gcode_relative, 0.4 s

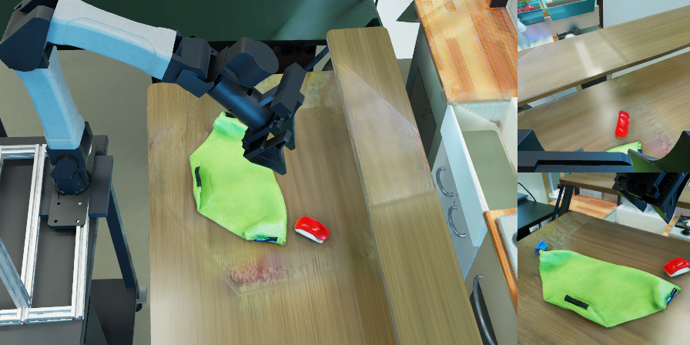R 399 -62 150, 72 -24 -66, -32 -95 -1, 55. Camera 327 -878 1148, 2 62 -79, 100 -3 0

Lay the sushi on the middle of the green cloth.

G91 G1 X9.5 Y-11.7 Z-21.2 A0.4 B0.7 C-4.3 S55.2
